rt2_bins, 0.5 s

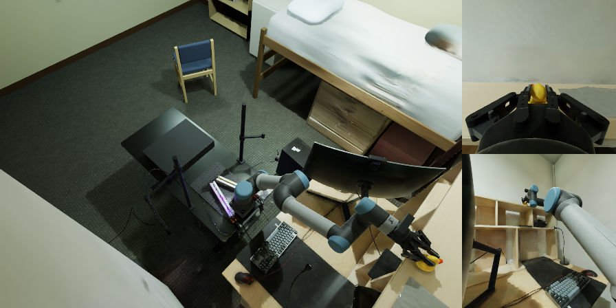R 864 42 823, 100 -5 -1, -5 -100 0, 30. Camera 489 -639 1871, -38 40 -83, 73 69 0

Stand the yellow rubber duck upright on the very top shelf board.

0 128 128 126 128 128 128 255
